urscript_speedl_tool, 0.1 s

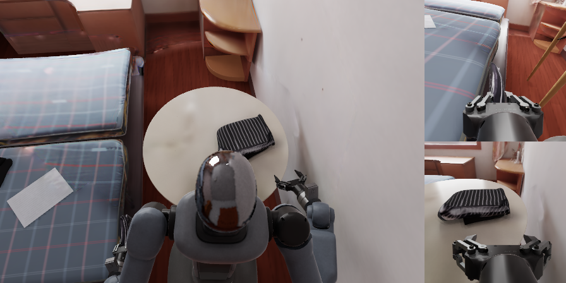R 367 1141 443, -21 57 80, 97 0 26, 103. L -442 1467 196, -12 59 80, 97 -12 23, 25. Camera 1622, 2 88 47, 100 -2 0

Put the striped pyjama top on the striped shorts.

speedl(in_tool([0.000, 0.000, 0.000, 0.00, 0.00, 0.00]), a=5) # right
rq_move(0) # right
speedl(in_tool([0.045, -0.020, -0.027, -0.05, 0.02, 0.14]), a=5) # left
rq_move(255) # left
